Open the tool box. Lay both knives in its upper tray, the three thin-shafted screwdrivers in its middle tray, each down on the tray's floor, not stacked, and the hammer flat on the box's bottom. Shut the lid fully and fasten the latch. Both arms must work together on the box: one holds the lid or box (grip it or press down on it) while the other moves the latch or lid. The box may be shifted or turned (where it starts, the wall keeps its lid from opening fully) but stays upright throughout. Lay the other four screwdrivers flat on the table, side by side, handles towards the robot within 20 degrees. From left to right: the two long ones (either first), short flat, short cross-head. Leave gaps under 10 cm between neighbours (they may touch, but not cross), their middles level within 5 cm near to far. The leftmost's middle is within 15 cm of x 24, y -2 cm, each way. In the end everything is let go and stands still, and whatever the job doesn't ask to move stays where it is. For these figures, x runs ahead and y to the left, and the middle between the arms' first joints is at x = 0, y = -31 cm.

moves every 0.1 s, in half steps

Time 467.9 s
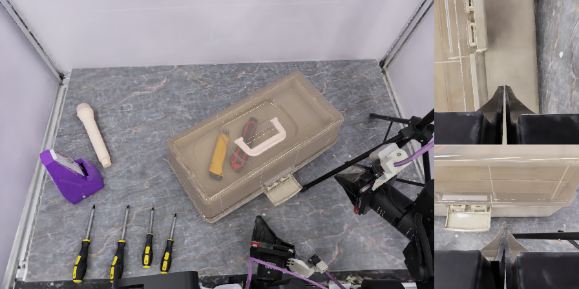C564 R562655307447530579583500556000 L526693291524523594510596474000

L498522505496494495500
L499522507496494497500
L499520507496494497500
L499516507496494497500
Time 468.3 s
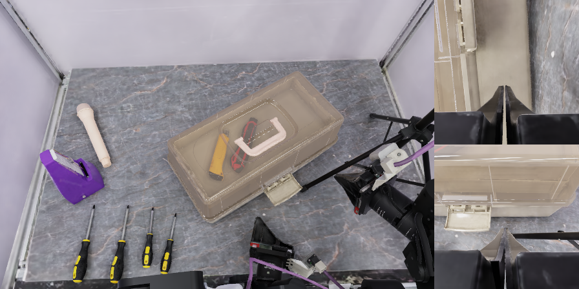C564 R562655307447530579583500556000 L526696291523524594511596473000

L501510506496496497500
L503504505498496496500
L503502505
L503502505
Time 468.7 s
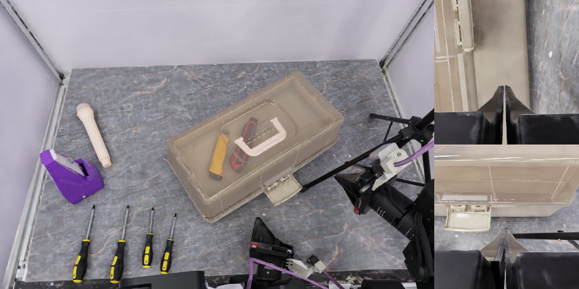C564 R562655307447530579583500556000 L526696291523524594511596473000

L501504506
L500504504
L499504503
L496504502
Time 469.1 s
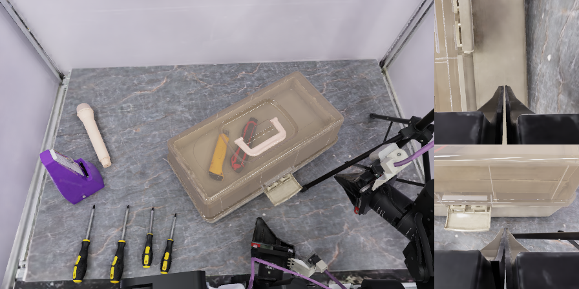C564 R562655307447530579583500556000 L527696291523524594513595472000

L495502503
L495502503
L497500504
L497500504
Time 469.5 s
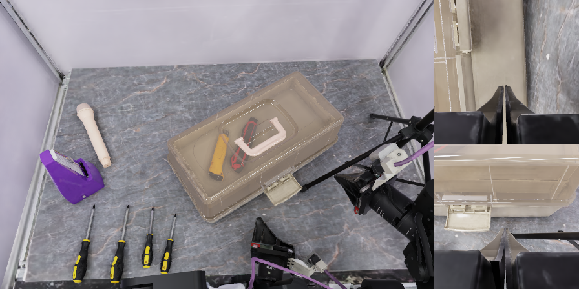C564 R562655307447530579583500556000 L526697291523525594513595472000

hold
hold
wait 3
R497490517496502497500 L504498505
R492478535493504495500 L509498509
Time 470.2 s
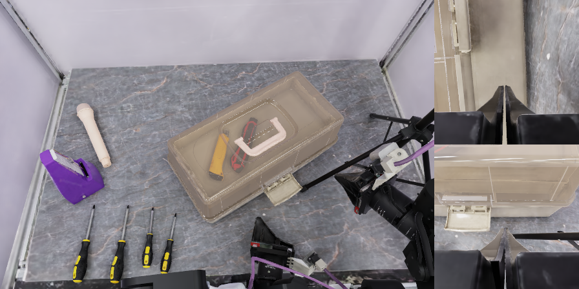C564 R561653308447530579583500556000 L526697292522525594513595472000

R486464558487508491500 L515498517
R483462570481512489500 L521498521
R487466570479518488500 L524498522
R492470571479522488500 L526498523
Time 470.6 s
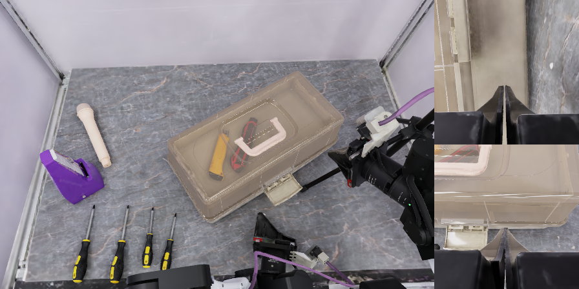C564 R557646319449539577583500555000 L528697295520524595513595473000

R493472570477522489500 L530498521
R495476560480520490500 L529498519
R486494560482518491500 L533498522497506499500
R478518557481514489500 L536498525497506499500
